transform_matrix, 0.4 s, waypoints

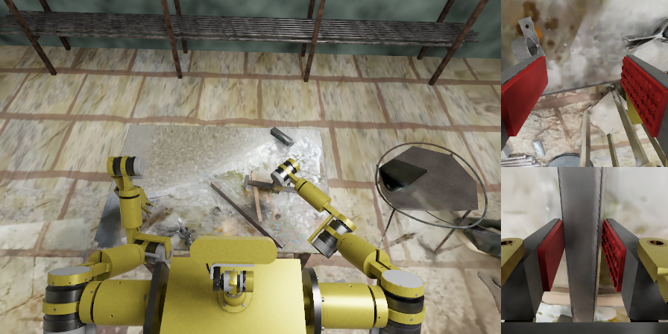R 644 -161 33, 29 12 -95, -95 16 -27, 29. L 419 413 178, 0 0 -100, -23 -97 0, 56. Camera -143 -24 1363, 56 -1 -83, 1 -100 2
right matrix: -0.125 -0.950 0.287 0.644 -0.979 0.164 0.117 -0.161 -0.158 -0.267 -0.951 0.033; gripper: 0.029
left matrix: 0.974 -0.226 0.002 0.419 -0.226 -0.974 -0.001 0.413 0.002 0.000 -1.000 0.178; gripper: 0.056

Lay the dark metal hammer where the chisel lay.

right matrix: -0.129 -0.947 0.295 0.645 -0.978 0.170 0.119 -0.162 -0.163 -0.273 -0.948 0.055; gripper: 0.000
left matrix: 0.974 -0.226 0.002 0.418 -0.226 -0.974 -0.001 0.413 0.002 0.000 -1.000 0.178; gripper: 0.057
